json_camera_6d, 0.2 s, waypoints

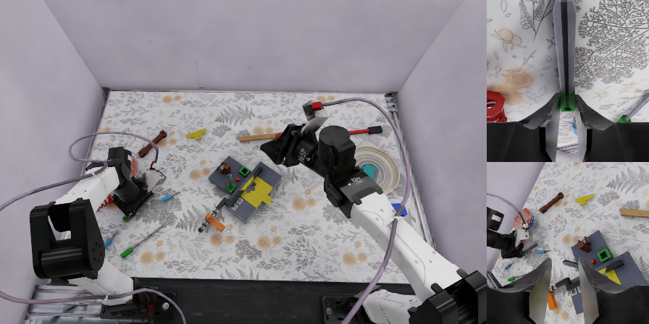R 68 -44 736, -65 -50 58, 72 -13 68, 30. L -356 158 919, 0 45 89, 75 59 -30, 16. Camera 909, 0 -46 -89
{"right": {"position": [0.068, -0.044, 0.736], "rotation": [0.263, -0.859, -0.439, 0.717, -0.131, 0.685], "gripper": 0.030}, "left": {"position": [-0.356, 0.158, 0.919], "rotation": [0.659, -0.671, 0.341, 0.752, 0.586, -0.301], "gripper": 0.016}}

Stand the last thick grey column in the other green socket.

{"right": {"position": [0.068, -0.044, 0.736], "rotation": [0.262, -0.860, -0.439, 0.718, -0.130, 0.683], "gripper": 0.029}, "left": {"position": [-0.356, 0.152, 0.906], "rotation": [0.659, -0.665, 0.352, 0.752, 0.590, -0.294], "gripper": 0.000}}
